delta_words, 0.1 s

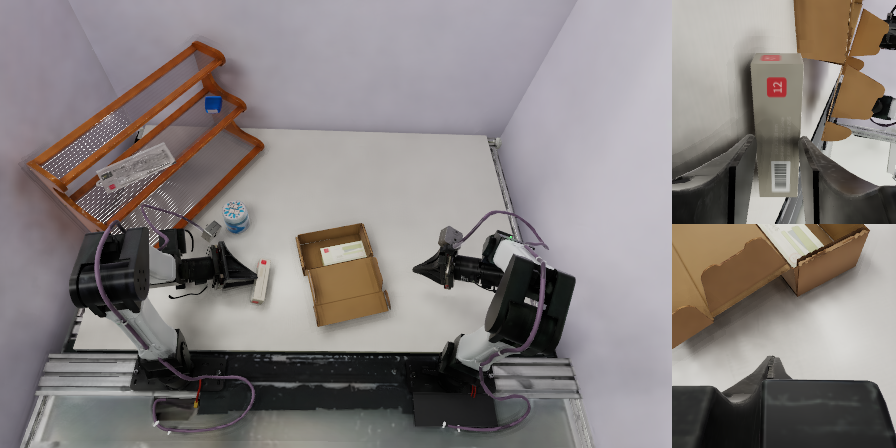R 238 883 417, -91 29 30, 31 0 95, 0. L -170 939 413, 89 33 31, 35 -94 -2, 31. Camera 969, 4 85 52, 100 -5 0

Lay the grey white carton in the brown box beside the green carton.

R right 0 tipaway 0 L left 1 down 2 ccw 1 open 4
